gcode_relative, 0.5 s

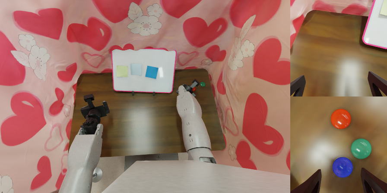R 530 -222 54, 31 -30 -90, -74 -67 -3, 56. L 414 333 186, 72 20 -66, 25 -97 -1, 89. Base. Head 0 69. Camera 160 60 958, 37 0 -93, -1 -100 0

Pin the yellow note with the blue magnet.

T1 G91 G1 X-7.7 Y-3.9 Z-31.0 A0.1 B0.4 C-0.8 S55.8
T2 G91 G1 X0.0 Y0.0 Z0.0 A0.0 B0.0 C0.0 S90.0
